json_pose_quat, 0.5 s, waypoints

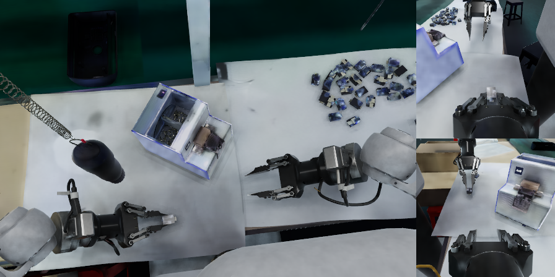R 245 -90 54, 2 78 -62, 100 -2 1, 42. L 192 110 31, 4 -76 -64, -100 -5 0, 18. Camera 121 23 879, 28 -3 -96, -12 -99 0
{"right": {"position": [0.245, -0.090, 0.054], "rotation": [0.301, -0.643, -0.632, -0.312], "gripper": 0.042}, "left": {"position": [0.192, 0.110, 0.031], "rotation": [0.290, 0.658, -0.623, 0.307], "gripper": 0.018}}

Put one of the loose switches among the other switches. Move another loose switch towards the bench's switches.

{"right": {"position": [0.235, -0.083, 0.053], "rotation": [0.304, -0.642, -0.632, -0.310], "gripper": 0.043}, "left": {"position": [0.191, 0.108, 0.023], "rotation": [0.292, 0.656, -0.626, 0.305], "gripper": 0.001}}
